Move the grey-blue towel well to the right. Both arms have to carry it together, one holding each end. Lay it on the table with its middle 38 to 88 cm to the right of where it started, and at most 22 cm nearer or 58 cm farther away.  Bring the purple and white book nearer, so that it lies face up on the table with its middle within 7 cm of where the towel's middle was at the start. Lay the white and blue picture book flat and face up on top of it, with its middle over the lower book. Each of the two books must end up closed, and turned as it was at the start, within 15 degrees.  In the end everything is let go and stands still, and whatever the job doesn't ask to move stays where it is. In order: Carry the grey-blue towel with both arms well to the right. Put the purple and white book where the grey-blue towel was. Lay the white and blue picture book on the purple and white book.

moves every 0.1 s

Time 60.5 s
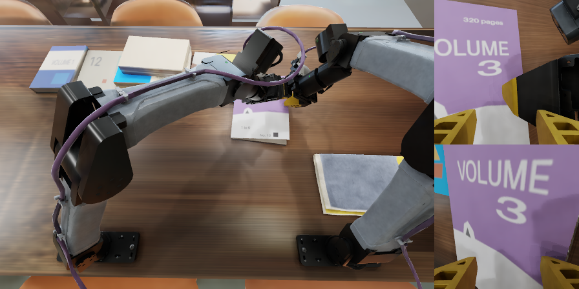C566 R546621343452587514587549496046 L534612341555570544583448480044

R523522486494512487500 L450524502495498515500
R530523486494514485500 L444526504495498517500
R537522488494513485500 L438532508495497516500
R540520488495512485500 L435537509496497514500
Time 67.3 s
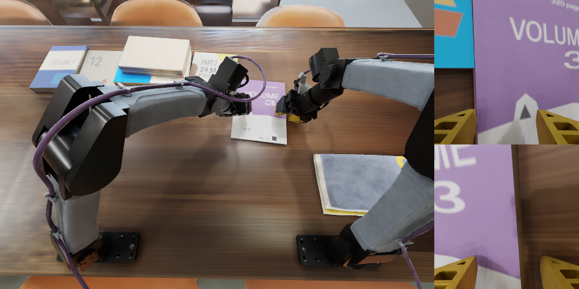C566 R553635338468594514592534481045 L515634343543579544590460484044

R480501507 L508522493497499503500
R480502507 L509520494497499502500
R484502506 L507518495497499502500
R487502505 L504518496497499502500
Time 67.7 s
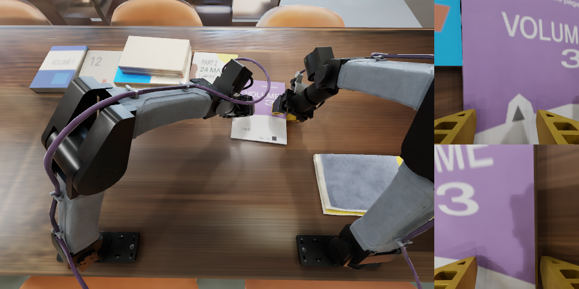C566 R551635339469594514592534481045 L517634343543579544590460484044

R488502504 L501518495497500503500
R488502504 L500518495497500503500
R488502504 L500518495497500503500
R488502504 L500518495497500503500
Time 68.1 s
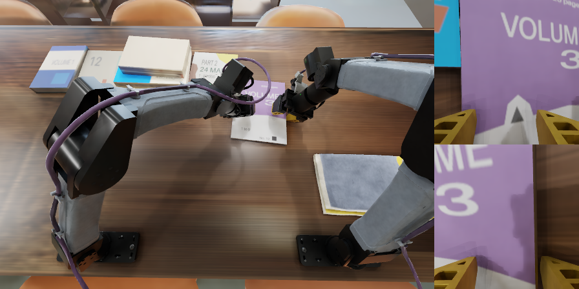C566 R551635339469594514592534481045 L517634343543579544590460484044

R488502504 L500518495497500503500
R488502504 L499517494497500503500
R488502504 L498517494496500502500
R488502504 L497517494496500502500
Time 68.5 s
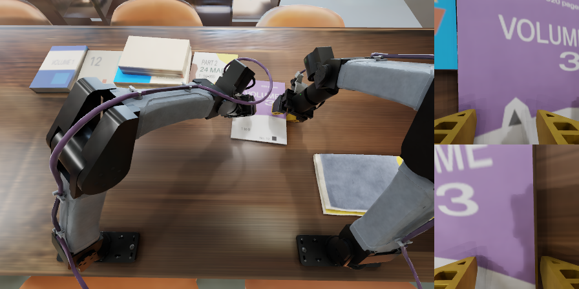C566 R551635339469594514592534480045 L518634343542579545591461484044

R488502504 L497516494496500502500
R488502504 L497516494496500502500
R488502504 L495507494496501502500
R488502504 L493498494496501502500
R488502504 L490489494496501502500
R488502504 L487481495496501502500
R488502504 L479480497497501501500
R488502504 L473479497
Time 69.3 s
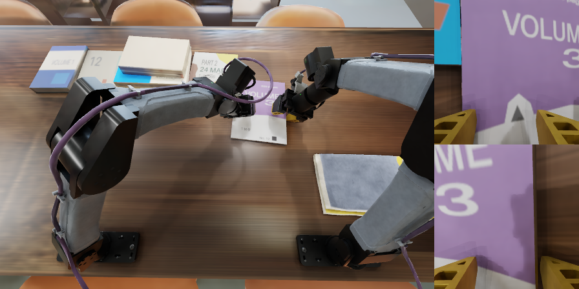C566 R551635339469594514592534480045 L517635342540581543591462486044

R488502504 L469482498
R488502504 L467485500
R488502504 L476490502
R488502504 L489486503503503497500
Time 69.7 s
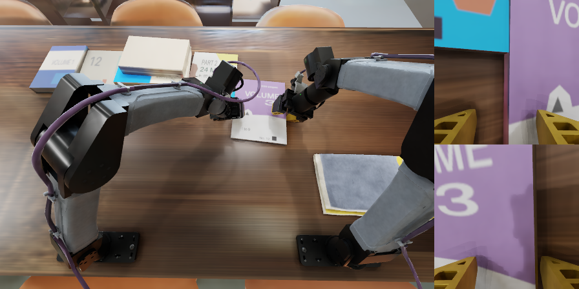C566 R551635339469594514592534480045 L508638341537584540593465489044

R488502504 L497485503504503496500
R488502504 L497489503504503496500
R488502504 L498492503504503496500
R488502504 L498496502503503496500
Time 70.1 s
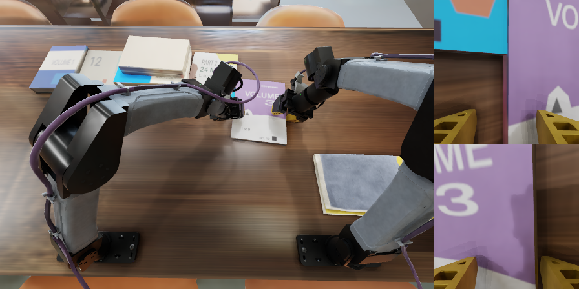C566 R551635339469594514592534480045 L509638342538583541592464488044

R488502504 L498500502503503497500
R488502504 L498504501502503498500
R488502504 L498506500501503498500
R488502504 L499508499
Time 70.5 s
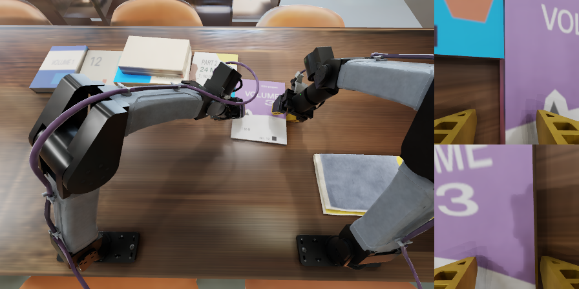C566 R551635339469594514592534480045 L509638342539582543592463487044

R488502504 L500510499
R488502504 L501513498
R488502504 L505513497
R488502504 L508513495
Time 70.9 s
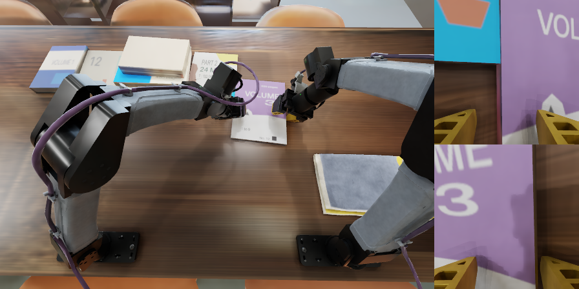C566 R551635339469594514592534480045 L510638343540580544591461487044

R488502504 L510513495
R488502504 L514514493
R488502504 L515514492498502501500
R488502504 L500500500500500500500
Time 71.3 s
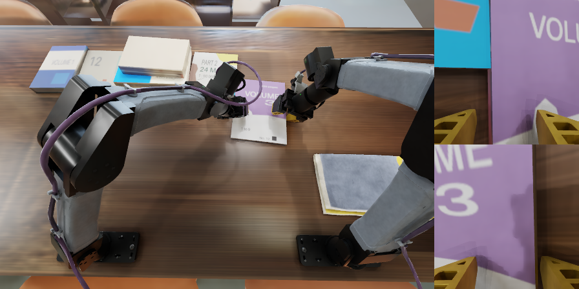C566 R551635339469594514592534480045 L513638344541579545591461485044

R488502504 L500500500
R488502504 L494500499
R488502504 L495500498
R488502504 L498504497498500501500
R488503504 L501508496497501501500
R488503504 L504512495496501501500
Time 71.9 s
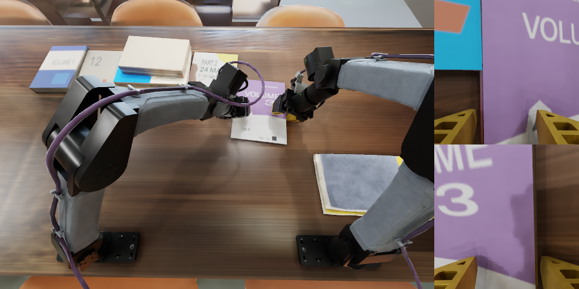C566 R551635339469594514592534480045 L514638344541579545591461485044

R488504504 L507516493495502501500
R485502504502496503500 L511512490496504499500
R481501505502495505500 L518507488497506496500
R478499505503494507500 L523503487499508493500
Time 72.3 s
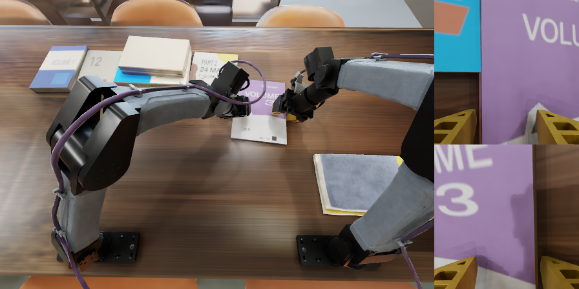C566 R551635339469594514592534480046 L514638345540580545592462486044

R475498505503493509500 L529499485499510490500
R472496506504492512500 L535495483500512488500
R469495506505491514500 L541491482500513486500
R469495506505491513500 L540491482500513486500
R469495506505492513500 L540491482500513486500
R469495506505492513500 L540491482500513486500
R469495506504492513500 L540491482500513486500
R469495506504492513500 L540491482500513486500
R469495506505492513500 L540491482500513486500
R469495506504492513500 L540491482500513486500
R469495506504492513500 L540491482500513486500
R469491506505491513500 L543485482501514485500
R469487506505491514500 L545479481501514484500
R468484507505491514500 L547473481501514484500
R468480507506491515500 L550467481502515483500
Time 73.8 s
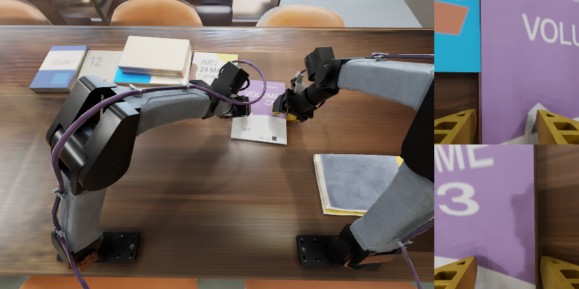C566 R551635339468594514592534481046 L514638345540580545592462486045

R468476507506491515500 L551460481502515482500
R467471507506491515500 L553453480502515482500
R467467507506491515500 L554446480503516481500
R466462507506491516500 L554438481503516480500
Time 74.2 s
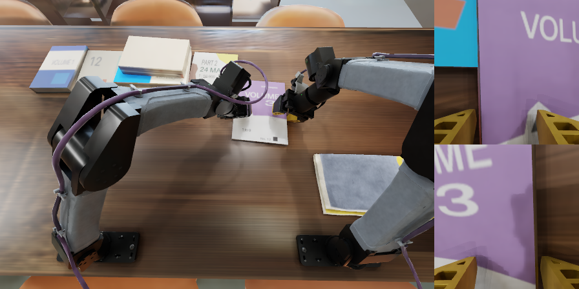C566 R551635338468594513592534481046 L515638343539582542592463486045

R465457508507491516500 L555431483505515479500
R464453510508491516500 L556423486506515478500
R463450511509491517500 L556417487507515477500
R463447511509491517500 L557412487508515476500
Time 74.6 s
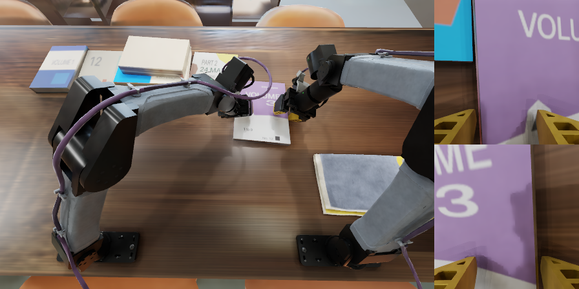C566 R552633338468594511592534481046 L515635342538584540593465486045

R462449511510491517500 L556417487509515475500
R462452511510491517500 L556421487509515475500
R461455510510491517500 L555423487509515475500
R461455510511491517500 L556423487509515475500
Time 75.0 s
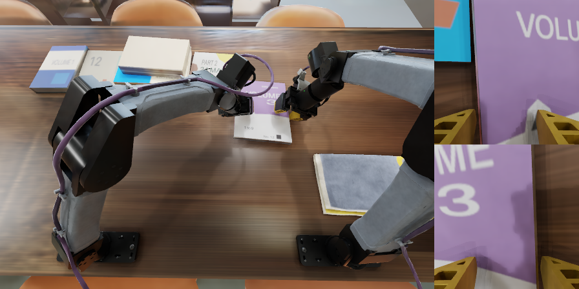C566 R552632338468594511592534481046 L515634342537584539593465487045

R461455511511491517500 L555423488509514474500
R461456511511491517500 L556424488510514474500
R461455511511491517500 L555424488510514474500
R461455511511491517500 L556424488510515474500
R461454508511491518500 L556422485510515474500
R461453505511491518500 L557419481510515474500
R461450501511491518500 L558415476510515473500
R460448496511491519500 L559411470510515472500
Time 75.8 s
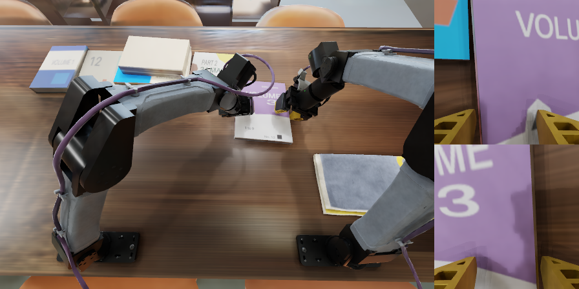C566 R553631338468594511592534481046 L516634341537584539593465487045

R458449485511491519500 L557410461509515472500
R456451476511490519500 L555411454508514472500
R455454471511489519500 L554413450507513471500
R453457473512489519500 L552415451506512471500
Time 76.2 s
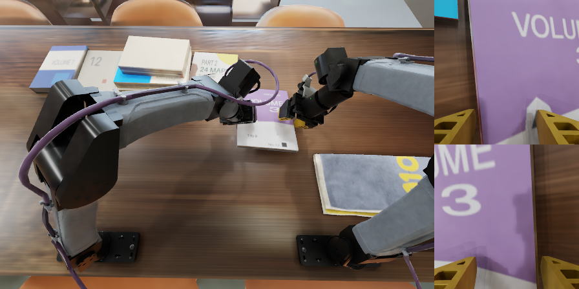C566 R553628327468594510592533480046 L516631331538585535592464487045

R451459474512489520500 L550418453506510471500
R450461475513489520500 L549419455505509470500
R450462474512489520500 L549420454505509470500
R451462474512489520500 L550420455505509469500
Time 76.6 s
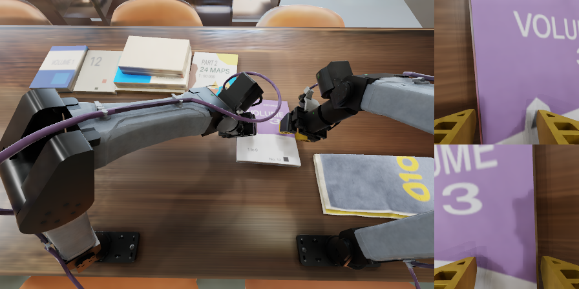C566 R552628315468594509593534482046 L515630319537587532593464491045

R452462478512490520500 L551420459505509469500
R453463482512490521500 L552420463506509468500
R454464493512491521500 L553421474507509468500
R455464503512491521500 L554422483508510467500
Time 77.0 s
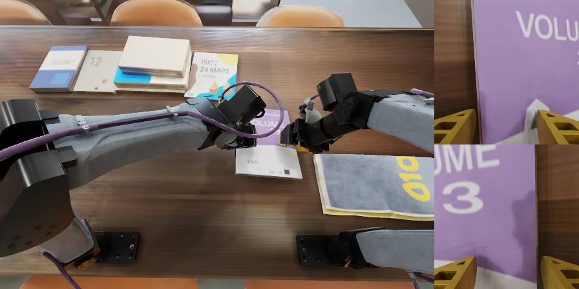C566 R551627307468594509593534483046 L514629310535589530594465494045

R456464509512491521500 L555423489509510467500
R456464510512491521500 L555423491509511467500
R456464510512491521500 L555423491510511467500
R457464510512491521500 L555423491510511467500
R456464510512491521500 L555423491510511467500
R457464510512491521500 L555423491510511467500
R449463508513491521500 L548424489509511467500
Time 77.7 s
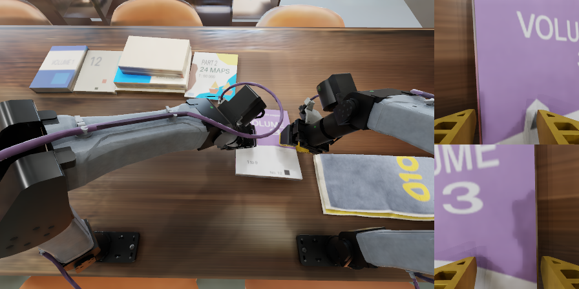C566 R550627307467594508593534484046 L514629310535589530594465495045

R442463506513491521500 L541426487508511468500
R430461503514491522500 L531427485507511468500
R423459503515491523500 L524428486506510468500
R414457503515492524500 L516430486504510467500
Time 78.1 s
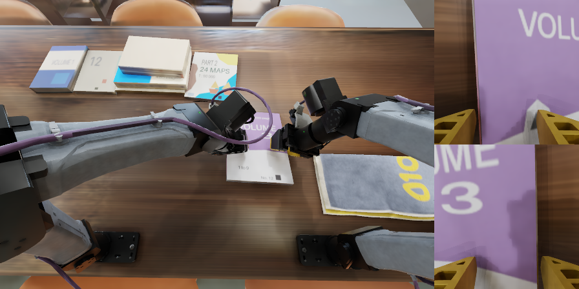C566 R542628303468594508593533486046 L505629306532590528594467497045

R408454503516492525500 L512432486503510467500
R406453503516493526500 L510435485502511467500
R406451502516493527500 L511438485503512468500
R406450502516494528500 L511442484503512468500
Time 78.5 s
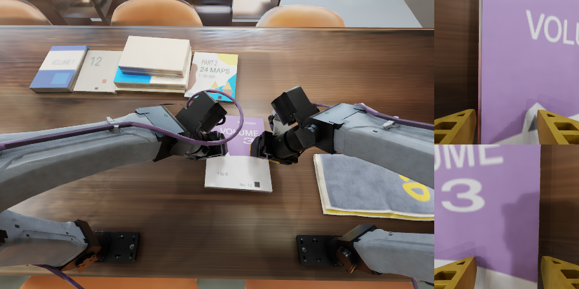C566 R527628298468594509594533489046 L491628301531592524594467504045

R405448503516494528500 L510445484503513469500
R403447503515494529500 L509449484502513469500
R401447504515494530500 L508453485502513470500
R399446506515494531500 L506457484502512472500
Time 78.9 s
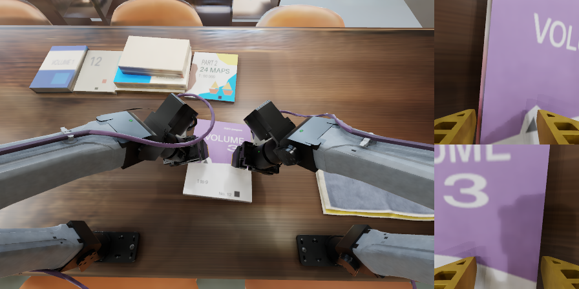C566 R514629291467594509594533491046 L478628297532593520594466508045

R396445508515494532500 L504461484502512473500
R400444513515495532500 L505467484502512475500
R403443516516496532500 L507474486502512476500
R417447521516496530500 L518479490503512477500
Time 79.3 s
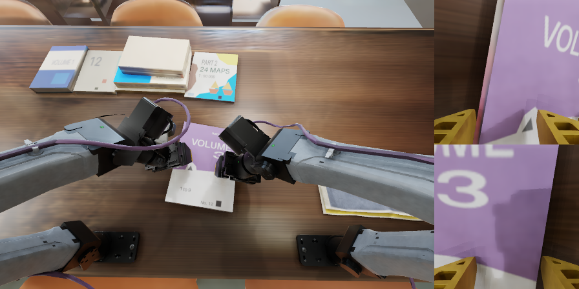C566 R503632286467594507594533491046 L467629293533593517593465511045

R428450524515496530500 L525483493504512478500
R436451526515496529500 L532481496505511478500
R439452526515496528500 L533480501506510477500
R441455525515496527500 L534480503506510477500
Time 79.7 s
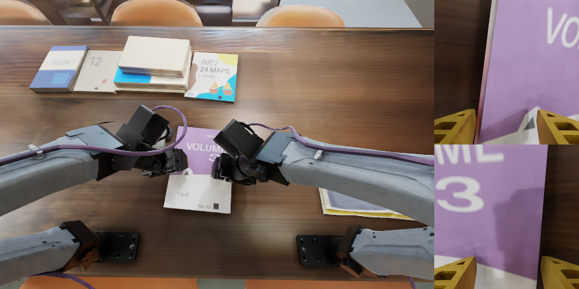C566 R502633286467594507594533491046 L465633290532594514594467510045

R442458525515496527500 L534482504506509478500
R444461524514496526500 L534483504506509478500
R446463522513496525500 L534484505506509479500
R446463521513496525500 L535480506506509478500
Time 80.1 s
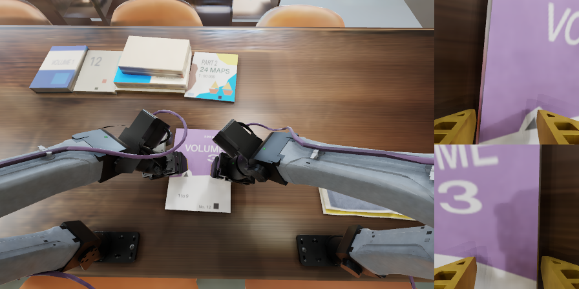C566 R501634286467594508594534490046 L464637289531594513594468511045

R447462521513496525500 L536476507507509478500
R447462521513496525500 L536473507507508478500
R447462521513496525500 L536472507507508477500
R447462520513495525500 L536472507507508477500
R447463520513495525500 L536472507507508477500
R447462521513495525500 L536472507507508477500
R447462520513495525500 L536472507507508477500
R454466519512497522500 L530474506507508479500
R461469517512498520500 L524477506506508481500
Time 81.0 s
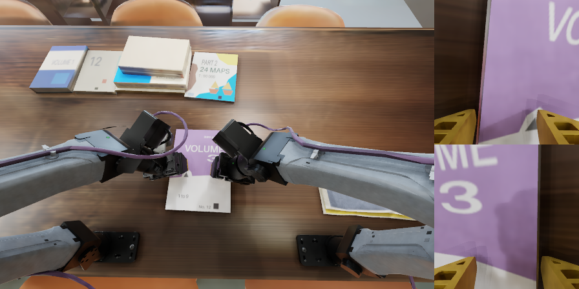C566 R501634286467594508594534490046 L464637289531594512594468510045

R472475514510499516500 L515481505505508484500
R483480510509501512500 L506486503504507488500
R497486506507503507500 L495491501503507492500
R511491501504504502500 L484496499502506497500
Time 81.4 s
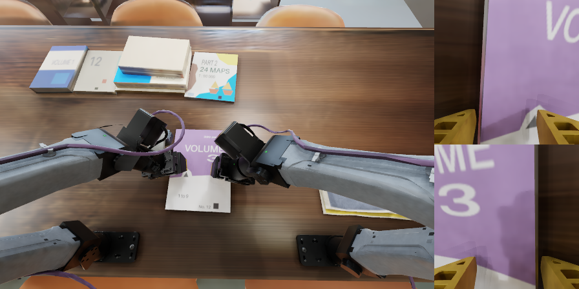C566 R501635287465593511593536489046 L463637290534593511593465508045

R519483507503504500500 L478488505502505499500
R526475511501504497500 L477478510501504500500
R524467532502502497500 L485468529505507499500
R516460548504498499500 L495461548510509497500
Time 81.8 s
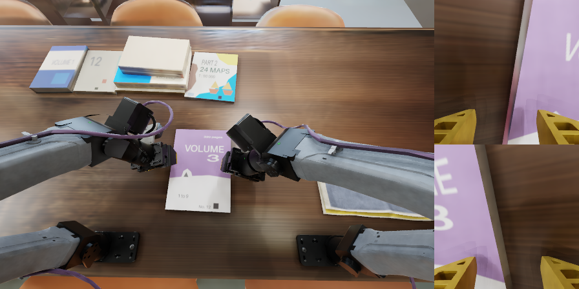C566 R509632292469594512593533482046 L457633296531594512594468507045

R503462568507493501500 L504470565515513496500
R498476576507489501500 L507481571517516497500
R497491574504486499500 L510488575519517497500
R497494572503485499500 L513485582523518496500
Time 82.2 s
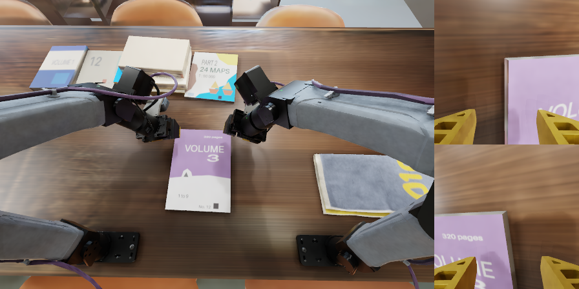C566 R511627319470594517593533486046 L458632318532593518595469494045

R495489573504485501500 L514481588526518494500
R493486573505486502500 L514478590528518493500
R494494558503487502500 L513486576524515494500
R494504541501489501500 L512494561520512494500
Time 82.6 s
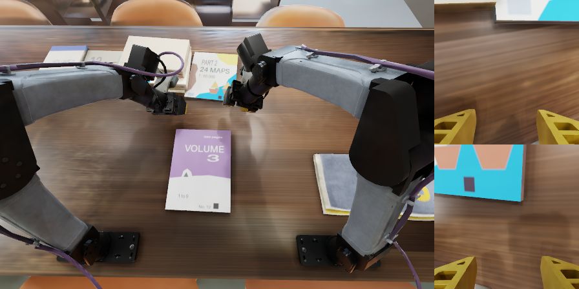C566 R511628345468593521594533495046 L461634342536589529593470477045

R495510520499491501500 L510499541515509495500
R494511509499492501500 L507500530512507494500
R493505503500494502500 L505494523510505494500
R493498505501495503500 L504494519509504495500
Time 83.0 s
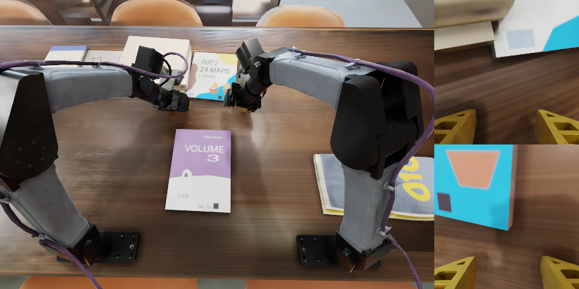C566 R511635347470594516595531498046 L463638349538587533591471472045

R492496506502496504500 L503497513507504495500
R492498506502496504500 L502501510505504496500
R492500506502497503500 L501503507504504496500
R492502506502497503500 L500505505503503497500
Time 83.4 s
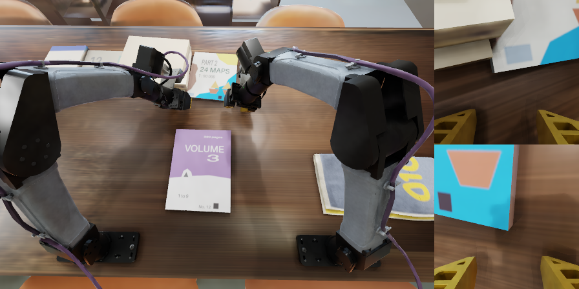C566 R511635347469594516595531498046 L464638351539585536591471470045

R493503506502497503500 L499506503502503497500
R492504506502497503500 L498508501501503497500
R492504506502497503500 L498508500501503498500
R493504506502497503500 L498508499500503498500
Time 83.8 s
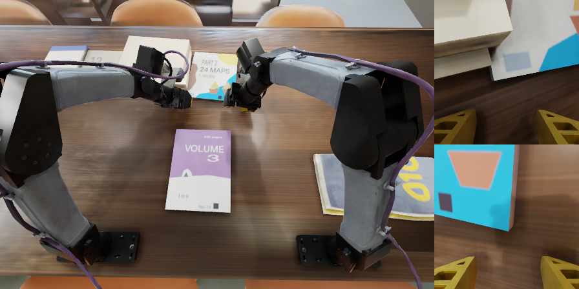C566 R511635347469594516595532498046 L465638353540584537590470469045

R493504506502497503500 L497508498500503498500
R493504506502497503500 L497508497499503498500
R493504505502497503500 L497508497499503498500
R493504505502497503500 L497508496499503498500
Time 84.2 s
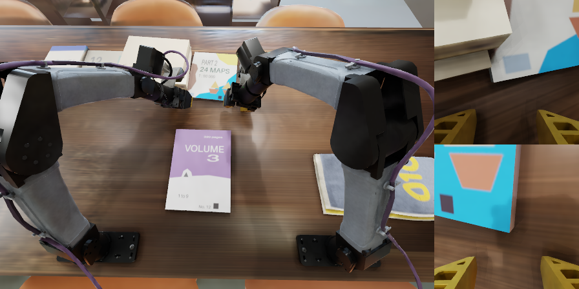C566 R511635347469593517595532498046 L465638353540583538590470469045

R493504505501497502500 L497508496499502498500
R494504503501497502500 L497508496499502498500
R495504503500497502500 L497508496499502498500
R495504502500497502500 L496508496499502499500
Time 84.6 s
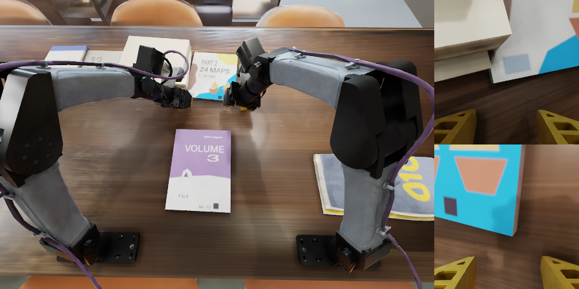C566 R511635348467593517594533500046 L465638353540583538590470469045

R495504502 L496508496499502499500
R497504500 L496508496499502499500
R498505499 L496508496499502499500
R498505498 L496508496499502498500
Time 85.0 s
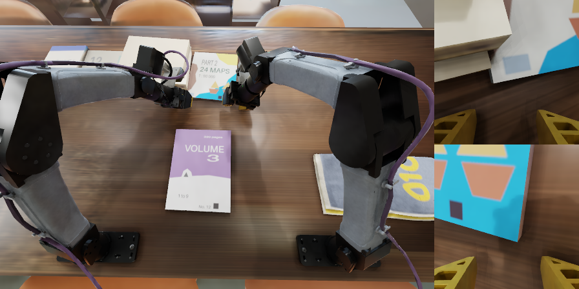C566 R510635349466592518594534501046 L465638353540583538590470469045

R499505498 L496508496499502499500
R498504501499501500500 L497507499499503499500
R498502505 L498507502499504499500
R498502507 L499506504499504499500
R499501507499502499500 L499506505498505499500
R502501507498503499500 L498506504498504499500
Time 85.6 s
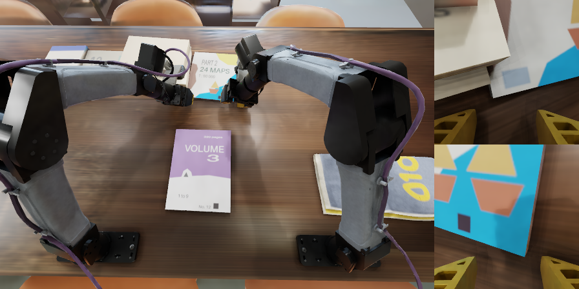C566 R508634352465592519593535502046 L466638356541583539590471467044

R504502509498503498500 L498507504497504499500
R505502510497502498500 L498507503497503499500
R507503510497502498500 L498507504497503499500
R508503508496502497500 L498508505497503499500
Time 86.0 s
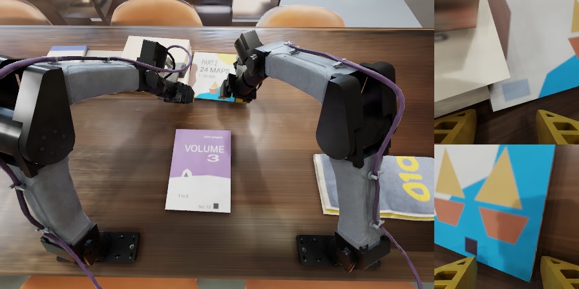C566 R508634357464591520593537502046 L467638358541583537590470467044

R509504507496502497500 L499508508498503498500
R508506502496501496500 L499510509500503498500
R508507497496501496500 L499513509502503498500
R508507494496501496500 L499513509503503497500
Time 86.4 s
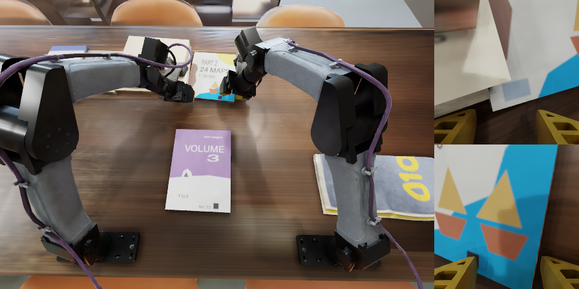C566 R507634360463591520593537501046 L467638358540585534590470468044

R508507494496501496500 L499512510503503497500
R508507494496501496500 L499512510503502497500
R508507494496501496500 L498512509503502497500
R508507494496501496500 L499512510503503497500
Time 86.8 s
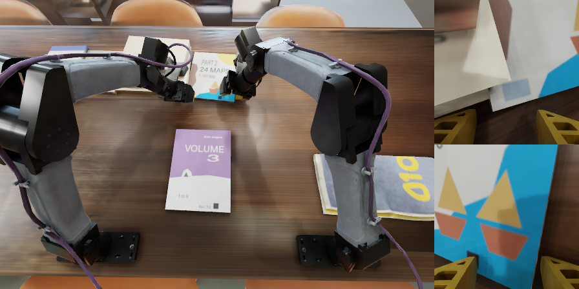C566 R507634360463591520593537501046 L467638358540585534590470468044

R508507494496501496500 L499512509503503497500
R508507494496501496500 L498512509503502497500
R508507494496501496500 L499513509504502497500
R508507494496501496500 L499512510504502497500
R508506495496501496500 L499509510504502497500
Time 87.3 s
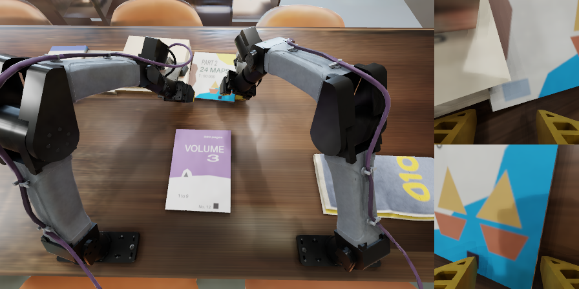C566 R507634360463591520593537501046 L467638358540585533590470468044

R507506495497501496500 L499505510504503497500
R506506496497501496500 L499502510504502497500
R506505497497501496500 L499499511504502497500
R505505497497501496500 L501500510503502497500
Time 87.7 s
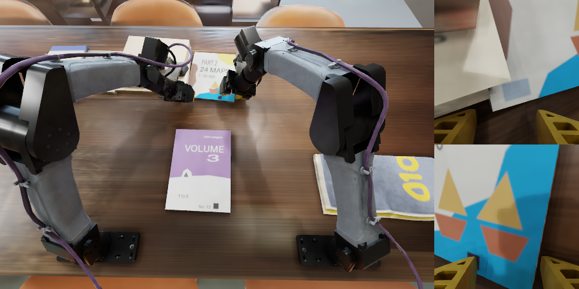C566 R507634360463591520593537501046 L467638358540585533590470468044

R505505497497501496500 L503501509504503497500
R504505497497501496500 L505503509504502497500
R504505497497501497500 L507504509504502497500
R503505497498501497500 L509505508504502497500
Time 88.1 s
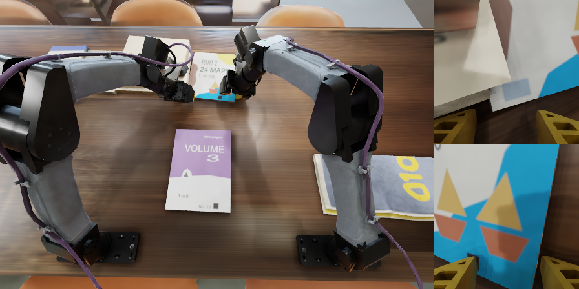C566 R507634360464591519593537501046 L467638358540586533590470469044

R502505497498501497500 L510506508504502497500
R502505497498501497500 L512508507505502497500
R501505498498501497500 L515509506505502497500
R501505498498501497500 L515509506505502497500
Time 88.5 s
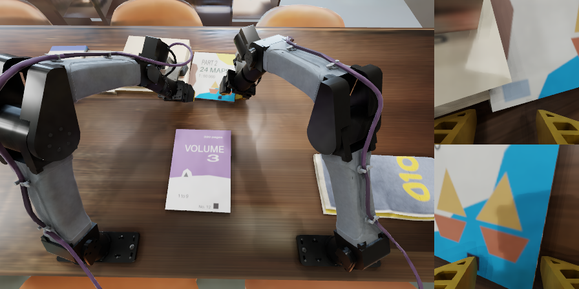C566 R507634361464592518593536500046 L467638358540586533590469470044

R502505498499501497500 L514509506505503497500
R502505498499501497500 L514509506505504497500
R502505498499501497500 L514509506505504497500
R502505498499502497500 L514509506505504497500
R503505499499502497500 L514509506505504497500
R503505499499502497500 L514509506505504497500
R503505498499502497500 L514509505505504497500
R507502498499502497500 L513506504505504497500
R511499498499502497500 L511504503505505497500
R514495497499501497500 L510501502505505497500
R516492496499501497500 L508499500505505497500
